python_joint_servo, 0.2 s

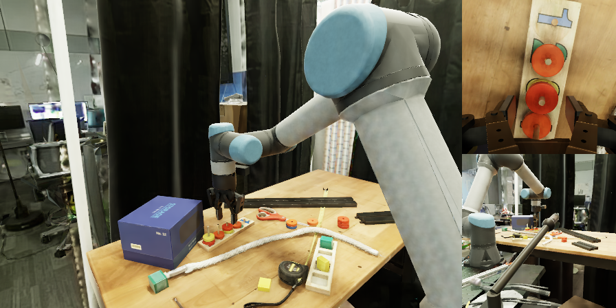R joints -193 -61 91 -120 -90 67, 656 -20 65, 0 -1 -100, -99 -17 0, 48. Camera 79 500 466, 70 -67 -24, -70 -71 -5
arm.servo_j([-3.376, -1.070, 1.595, -2.096, -1.575, 1.165])
arm.gripper.move(0.048)

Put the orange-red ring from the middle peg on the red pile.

arm.servo_j([-3.376, -1.049, 1.616, -2.135, -1.574, 1.165])
